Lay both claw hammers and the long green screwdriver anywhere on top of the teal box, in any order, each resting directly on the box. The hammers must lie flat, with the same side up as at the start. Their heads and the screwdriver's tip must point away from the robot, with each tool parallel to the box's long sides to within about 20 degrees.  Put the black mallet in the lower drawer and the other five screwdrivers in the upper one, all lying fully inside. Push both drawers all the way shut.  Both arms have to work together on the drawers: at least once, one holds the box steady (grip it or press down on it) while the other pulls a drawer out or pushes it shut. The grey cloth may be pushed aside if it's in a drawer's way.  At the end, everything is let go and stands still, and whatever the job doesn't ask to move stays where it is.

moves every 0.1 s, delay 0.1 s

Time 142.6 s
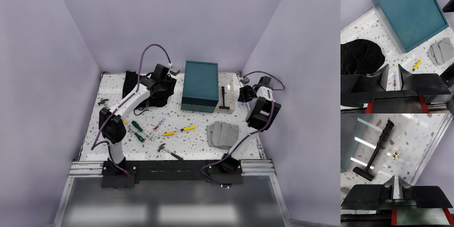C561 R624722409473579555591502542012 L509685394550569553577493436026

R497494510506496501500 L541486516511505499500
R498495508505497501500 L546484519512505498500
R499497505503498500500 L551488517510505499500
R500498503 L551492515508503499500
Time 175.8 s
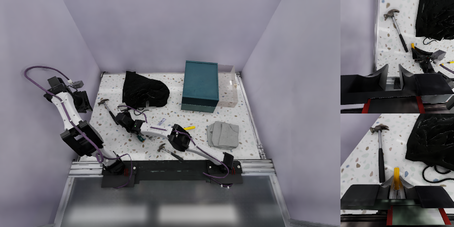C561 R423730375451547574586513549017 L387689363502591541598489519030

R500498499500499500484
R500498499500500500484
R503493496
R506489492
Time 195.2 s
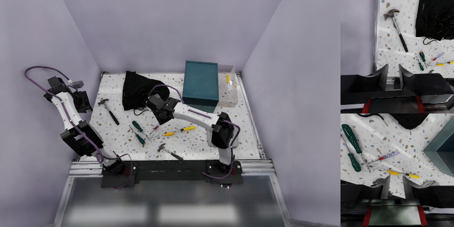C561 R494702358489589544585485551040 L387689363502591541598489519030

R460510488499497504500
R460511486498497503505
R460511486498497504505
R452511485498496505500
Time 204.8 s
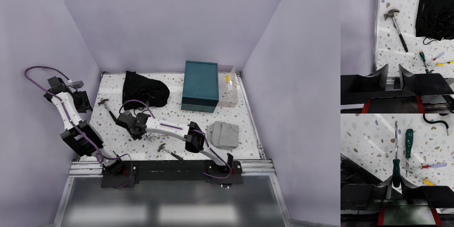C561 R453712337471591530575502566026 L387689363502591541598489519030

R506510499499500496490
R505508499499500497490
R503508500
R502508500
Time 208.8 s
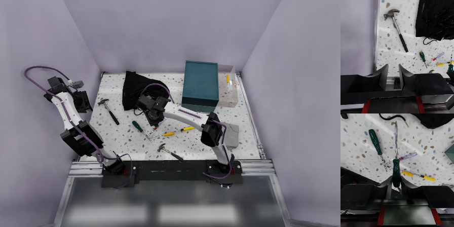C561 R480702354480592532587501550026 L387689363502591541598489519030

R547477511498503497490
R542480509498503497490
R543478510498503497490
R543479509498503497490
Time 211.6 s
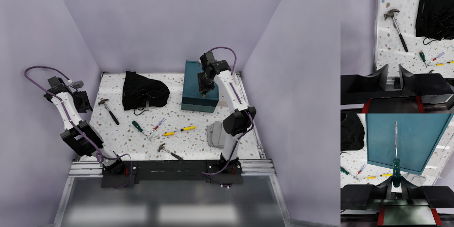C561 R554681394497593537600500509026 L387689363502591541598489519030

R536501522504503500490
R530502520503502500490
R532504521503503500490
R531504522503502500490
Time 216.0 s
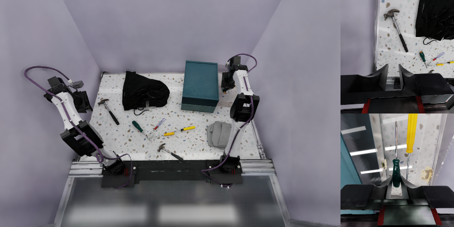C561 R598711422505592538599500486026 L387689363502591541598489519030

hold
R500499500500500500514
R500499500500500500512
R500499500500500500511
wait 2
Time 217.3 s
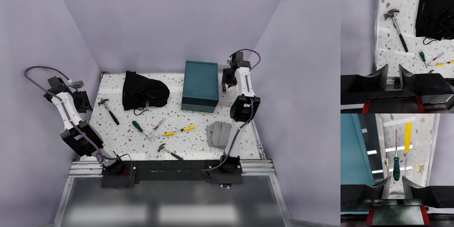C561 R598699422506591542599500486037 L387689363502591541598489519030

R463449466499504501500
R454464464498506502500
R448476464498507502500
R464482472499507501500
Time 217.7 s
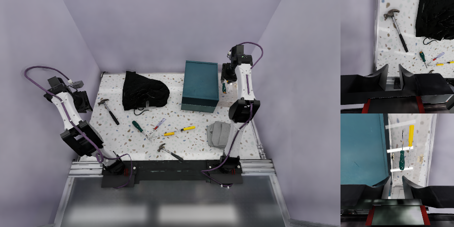C561 R587687415504591542599502486037 L387689363502591541598489519030

R469483476501509500500
R470483478501510500500
R464483475501511500500
R470481481502509500500
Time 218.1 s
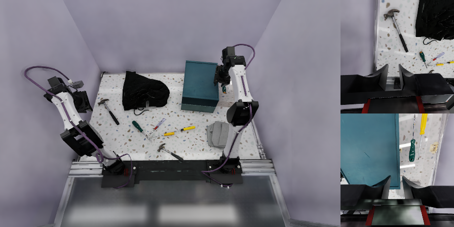C561 R577686410505592539598503481037 L387689363502591541598489519030

R468482478502509500500
R470483476501510499500
R465484472500511499500
R474484476501509499500
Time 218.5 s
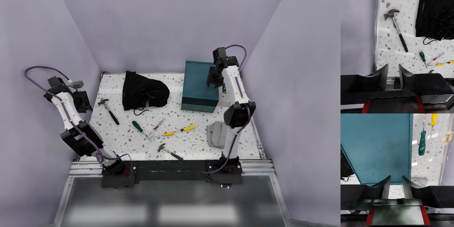C561 R566684406506592538597503476037 L387689363502591541598489519030

R471486475501509499500
R473488475501511499500
R468489472500512498500
R475489476501510498500
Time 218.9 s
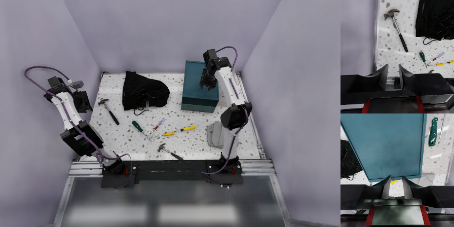C561 R556684401507593537596504472037 L387689363502591541598489519030

R473492475501509498500
R474494477501511498500
R470496474501512498500
R479494478501510498500
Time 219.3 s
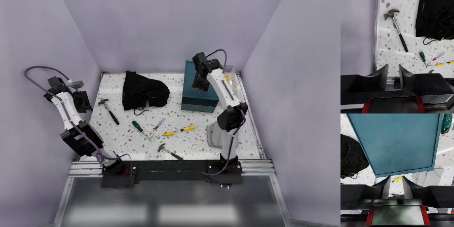C561 R546685396509593535595503468037 L387689363502591541598489519030

R476499478501510498500
R477503479501511498500
R472508477501512497500
R479506480500509497500
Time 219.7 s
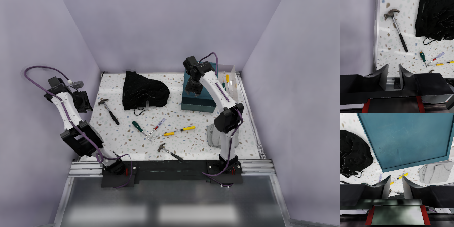C561 R535686391510593535592505462037 L387689363502591541598489519030

R477509481501509497500
R479514482500510496500
R475520481500511495500
R481517485500509495500
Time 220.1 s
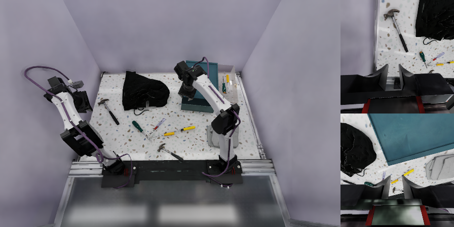C561 R527688386510593535591506458037 L387689363502591541598489519030

R478521484500509496500
R479523485501510496500
R474526483501511496500
R480521488502509496500
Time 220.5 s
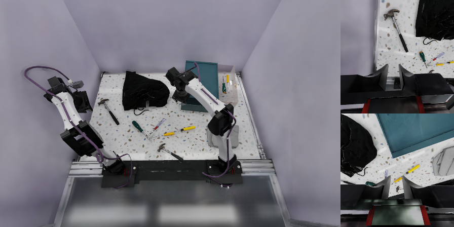C561 R519694381512594532588505453037 L387689363502591541598489519030

R477522488502508496500
R477522489503509496500
R473524488504510496500
R478519490504508496500
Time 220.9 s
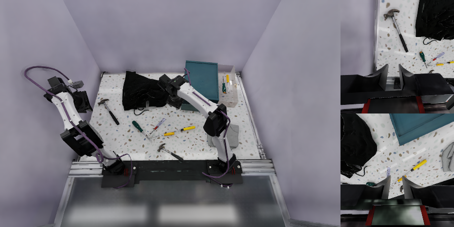C561 R511700377515594530586503449037 L387689363502591541598489519030

R475517490504508498500
R475513492505509498500
R472514492506510499500
R478512491505508497500
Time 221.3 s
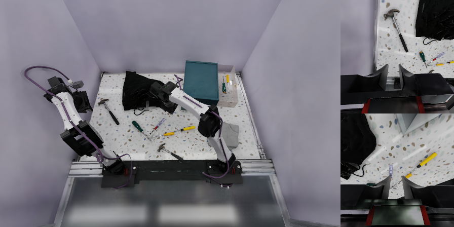C561 R500708373516594530583504444037 L387689363502591541598489519030

R483512489504507497500
R487507492504507497500
R490505494504507496500
R492505494504506496500
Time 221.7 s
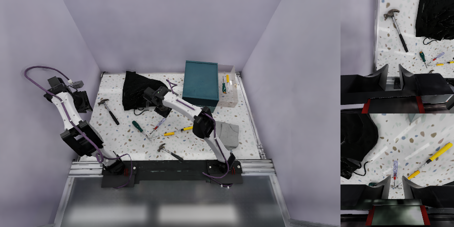C561 R493713370516594530580505440037 L387689363502591541598489519030

R495505492503505495500
R499504491503504494500
R500502494503504494500
R500502494503503495500
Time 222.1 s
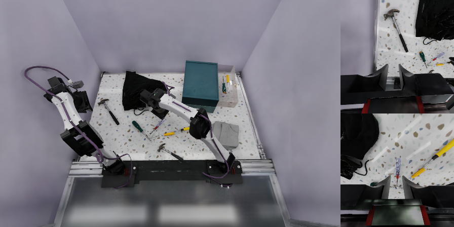C561 R490715369517594530579506438037 L387689363502591541598489519030

R501502494503503495500
R501503493503503494500
R503502494503502494500
R504501495503502494500
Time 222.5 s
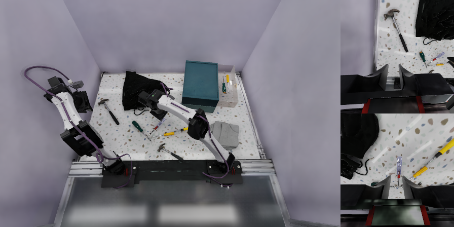C561 R487716368517594530578506437037 L387689363502591541598489519030

R507499496503502494500
R508497497503502494500
R508497497503501494500
R508498497503501494500
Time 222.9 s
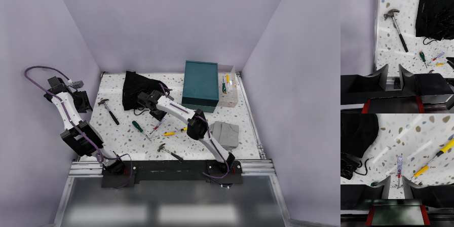C561 R487716368518594530577506437037 L387689363502591541598489519030

R507498497502501495500
R505499498501501497500
R503499500
R502500501
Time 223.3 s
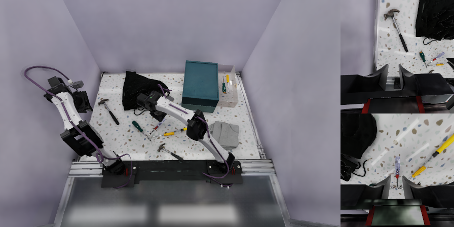C561 R489716367522592532577504436037 L387689363502591541598489519030

hold
hold
hold
R499514501
R499526500499501499500
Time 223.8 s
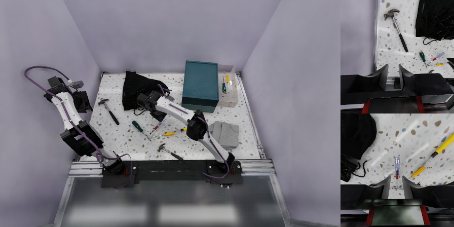C561 R489716367522592532577503436037 L387689363502591541598489519030

R499534500
R497523502
R495521503
R494519503501501502500
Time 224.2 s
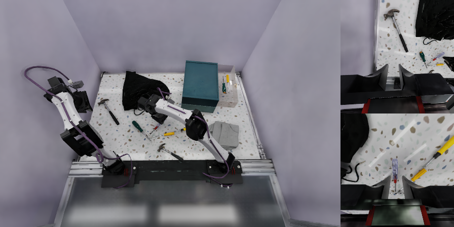C561 R490724366525592530576500435037 L387689363502591541598489519030

R495520503
R496518502
R497518501
R498517501499501500500
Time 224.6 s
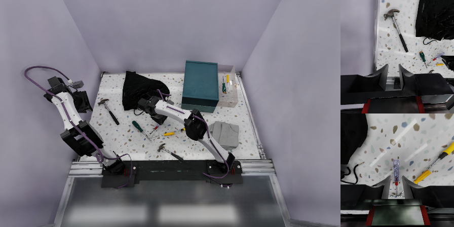C561 R490728367525592530576501435037 L387689363502591541598489519030

R498516501
R498516501
R497514501
R498510500
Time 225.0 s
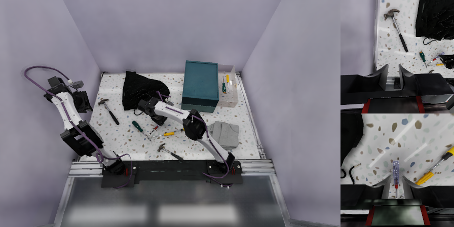C561 R489731367526592530576500435037 L387689363502591541598489519030

R499510500
R500508499
R499507499
R500507499
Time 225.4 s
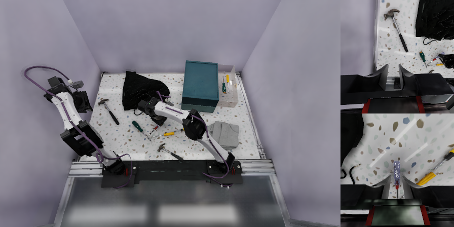C561 R489732367525592530576501434037 L387689363502591541598489519030

R500506499
R500506499
R499504499
R499502500
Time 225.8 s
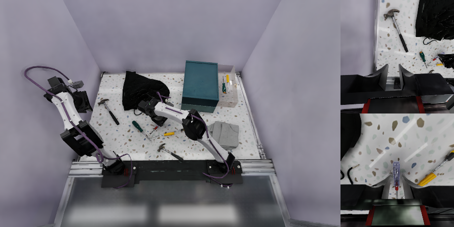C561 R489733367525592530575500434037 L387689363502591541598489519030

hold
hold
hold
hold
R500500499499500500464
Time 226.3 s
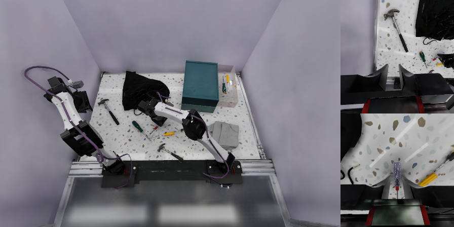C561 R489733367525592530575501434037 L387689363502591541598489519030

R500500499499500500464
R500500499499500500476
R500500499499500500483
R500500499499500500483
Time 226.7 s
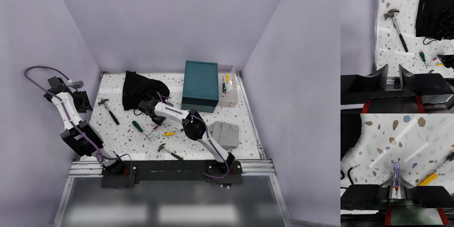C561 R489733367525592530575501434019 L387689363502591541598489519030

R500500498499500500483
R499493498
R499487498
R499472498500500501490
R500458499
R500446498503499502490
R501439498504499502490
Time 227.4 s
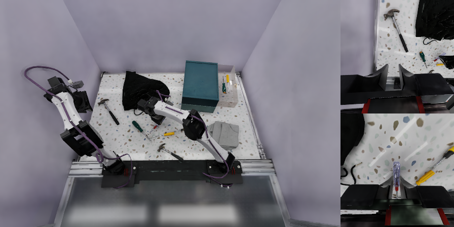C561 R488728367524593529575501434019 L387689363502591541598489519030

R505455496
R506468495
R506483494
R505487496
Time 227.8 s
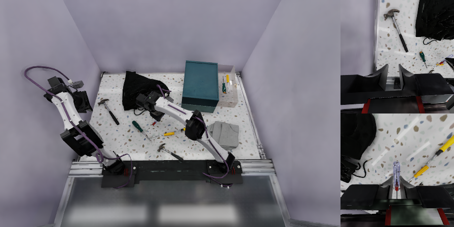C561 R488718367523593530575503434018 L387689363502591541598489519030

R502487498
R500487499
R499487500
R499488501503500501490
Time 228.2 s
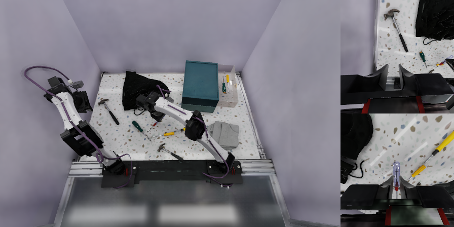C561 R488718365524593529576501435018 L387689363502591541598489519030

R500489503503500501490
R501492504
R501493504
R501494503
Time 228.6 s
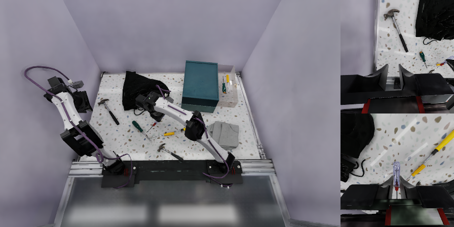C561 R488716365524592531576502435018 L387689363502591541598489519030

R501495502
R501497501
R501498501
hold
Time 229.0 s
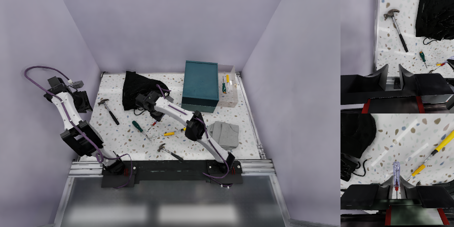C561 R488715366523592532576503435018 L387689363502591541598489519030

hold
R500504500
R500504500
R499503500
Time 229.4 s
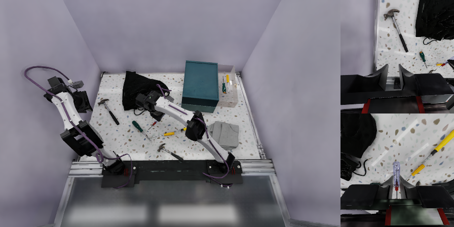C561 R488714366523592532576504435019 L387689363502591541598489519030

R499503500
R499502500
R499502500
R517487506500497502490
R535473512500494503490
R550457517500492505490
R551440527503491510490
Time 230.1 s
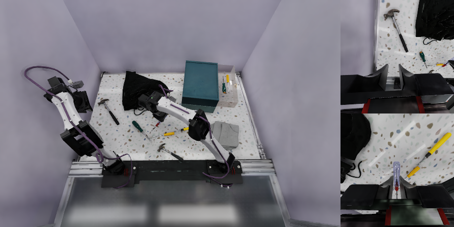C561 R498711366525592530578500437018 L387689363502591541598489519030

R549440527503489511490
R547450521501486508490
R546459517499484506490
R546462517498483505490
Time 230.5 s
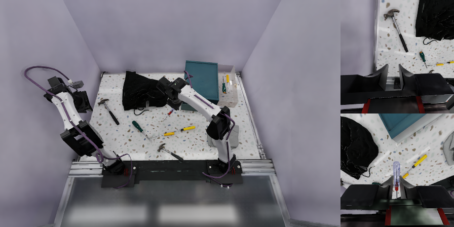C561 R516691375514592537580511441019 L387689363502591541598489519030

R542468516498484505490
R536473515498484505490
R530476513498485505490
R518483509499486504490
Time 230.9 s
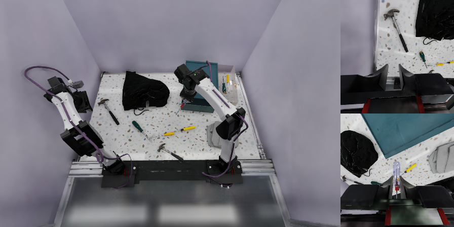C561 R530683380509592537584513447019 L387689363502591541598489519030

R518483512500487505490
R522482514501487506490
R528479519503488507490
R523480518504490507490
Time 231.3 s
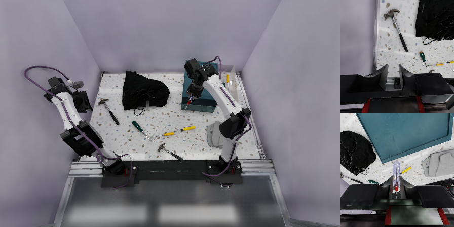C561 R540680385505594535588513453019 L387689363502591541598489519030

R520481521505489507490
R518483524506487507490
R522485530507486508490
R519489527507489507490
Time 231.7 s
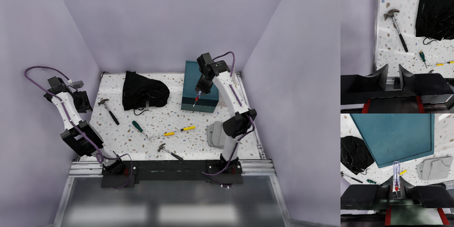C561 R549677388501593536589515458019 L387689363502591541598489519030

R519494530508489507490
R517498533509487507490
R521500537510487507490
R517502533508489506490
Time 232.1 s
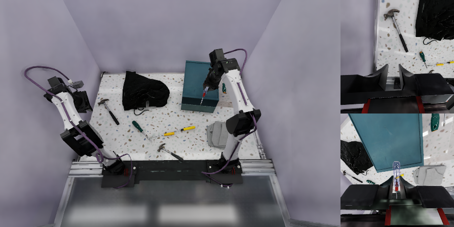C561 R559675396495591542591522464019 L387689363502591541598489519030

R518506534508489505490
R516510536508488505490
R521514542508487505490
R518516538507489505490
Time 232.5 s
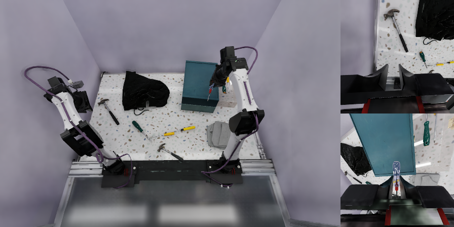C561 R568674402492588547592525470019 L387689363502591541598489519030

R520517539507489504490
R518513541509488504490
R522512544510487504490
R519510540509489504490
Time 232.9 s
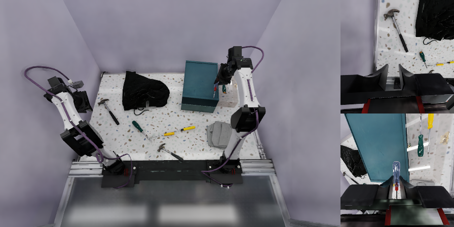C561 R577679409489586549593527475019 L387689363502591541598489519030

R521508541510490504490
R520505541510489504490
R523505545511488504490
R519506539509489504490
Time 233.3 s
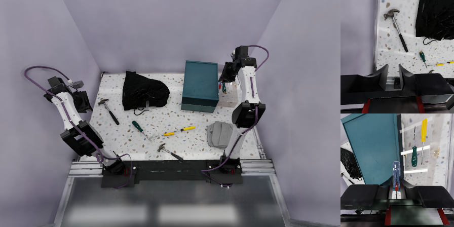C561 R586681418486584553594529480019 L387689363502591541598489519030

R514521530505490504490
R507532525503490504490
R503533523503491504490
R501542522500492504490
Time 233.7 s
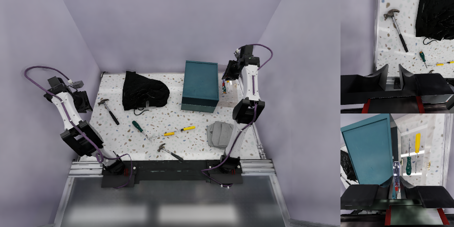C561 R591685423484583553594529483019 L387689363502591541598489519030

R500547520498493504490
R498546518497493504490
R497536515498494504490
R496531514498494504490
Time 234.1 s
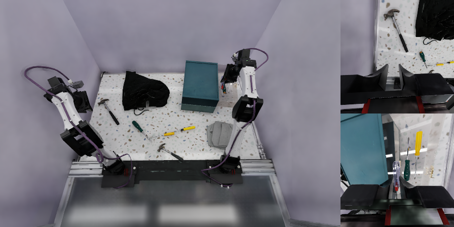C561 R592698425482586548594528484019 L387689363502591541598489519030

R496526513499495504490
R496524513500495505490
R496521512500495504490
R496517512501495504490
